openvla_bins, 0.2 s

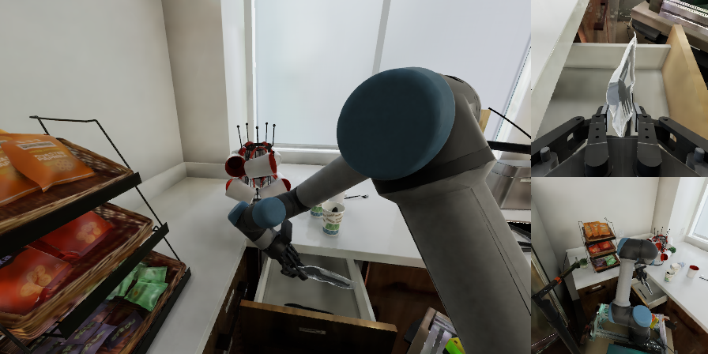R 119 306 689, 70 69 15, -14 34 -93, 29. Camera 504, 0 -94 -34

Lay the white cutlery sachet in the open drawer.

132 159 142 128 128 128 1
